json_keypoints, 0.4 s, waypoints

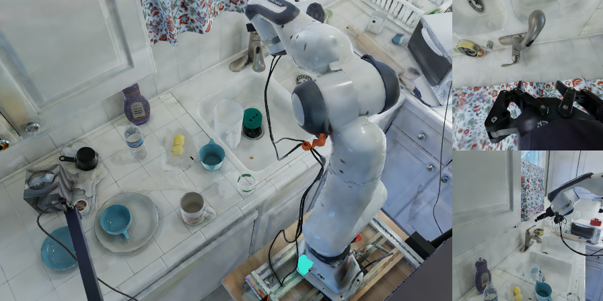R 681 -294 561, 77 -14 -63, 19 98 1, 88. Camera -115 473 1461, 42 -33 -85, -61 -79 0
{"arm": {"points": [588.8, -276.8, 635.9, 670.6, -346.4, 560.0, 690.8, -240.8, 561.0]}}

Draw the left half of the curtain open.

{"arm": {"points": [598.9, -302.2, 711.4, 699.6, -360.9, 650.4, 704.8, -253.4, 650.6]}}
